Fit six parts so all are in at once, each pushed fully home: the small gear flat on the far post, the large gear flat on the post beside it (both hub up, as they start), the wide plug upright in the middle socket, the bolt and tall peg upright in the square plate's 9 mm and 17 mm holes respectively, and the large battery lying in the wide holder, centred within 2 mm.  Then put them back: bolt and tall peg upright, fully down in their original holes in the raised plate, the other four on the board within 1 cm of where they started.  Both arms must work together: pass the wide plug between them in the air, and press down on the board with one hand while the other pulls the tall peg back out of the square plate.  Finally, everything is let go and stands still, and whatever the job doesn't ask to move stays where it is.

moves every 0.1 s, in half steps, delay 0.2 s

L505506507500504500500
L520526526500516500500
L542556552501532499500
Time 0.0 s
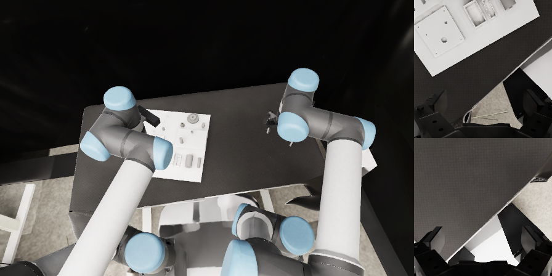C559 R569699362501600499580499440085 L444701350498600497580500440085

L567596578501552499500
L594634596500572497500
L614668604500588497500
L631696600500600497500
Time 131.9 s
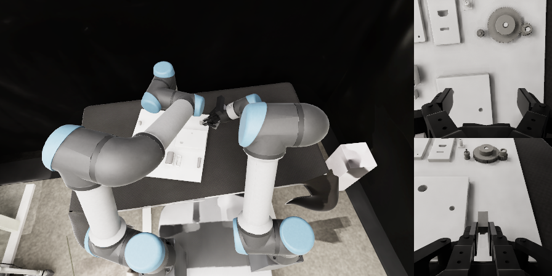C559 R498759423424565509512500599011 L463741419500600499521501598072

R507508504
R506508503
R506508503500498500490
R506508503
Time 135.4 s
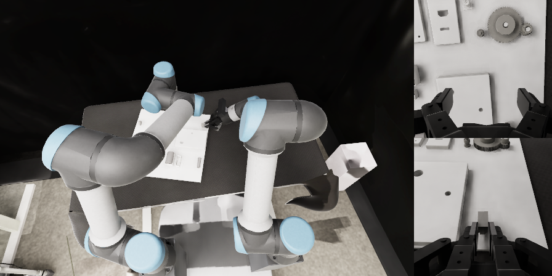C559 R500765424424565507509500600011 L463741419500600499521501598072

hold
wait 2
R500502497500498500514
R500502497500498500510
R500502497500498500510
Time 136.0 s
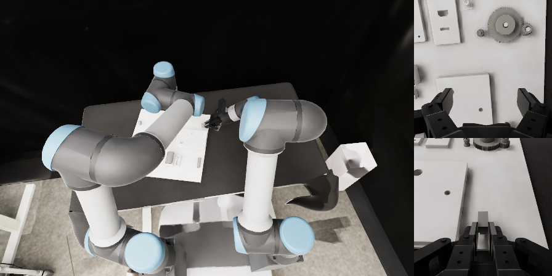C559 R500766424424565507509499600011 L463741419500600499521501598072

R500502497500500500510
R500502500500500500508
hold
hold
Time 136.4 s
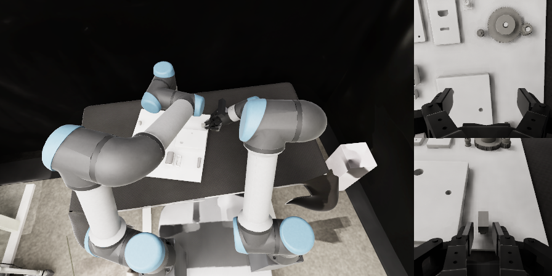C559 R500766424424565507509499600022 L463741419500600499521501598072

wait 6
R504492501
R508486500
R515466498
R524446497
R534444493500500500479
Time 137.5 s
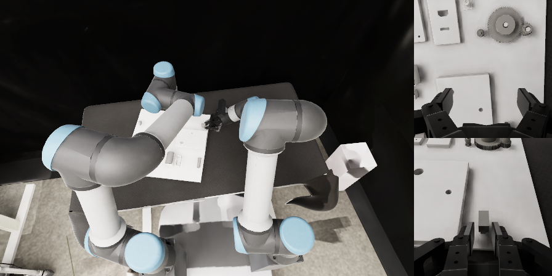C559 R500766423424565507509500600021 L463741419500600499521501598072

R541446488501502501479
R542458481500502503479
R541468475
R540476471500502503487
